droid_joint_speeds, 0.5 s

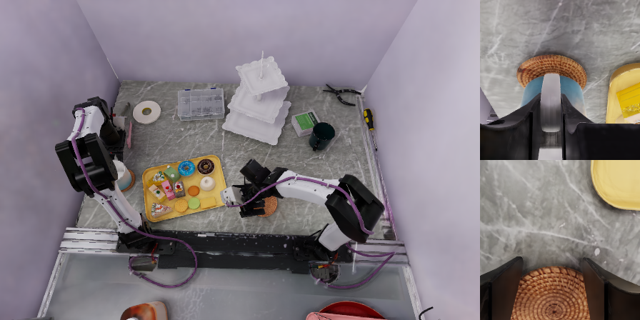R joints 52 90 46 -27 -27 -53, 142 -38 21, -17 51 -85, 94 34 1, 64. L joints 24 110 85 -66 -2 18, 286 448 72, -2 2 -100, 9 -100 -2, 16. Camera -161 -13 972, 46 1 -89, 4 -100 1

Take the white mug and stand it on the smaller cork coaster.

[-0.08, -0.03, -0.03, -0.10, -0.02, -0.16, 0.29, 0.00, -0.01, -0.05, 0.03, 0.00, 0.00, 1.00]
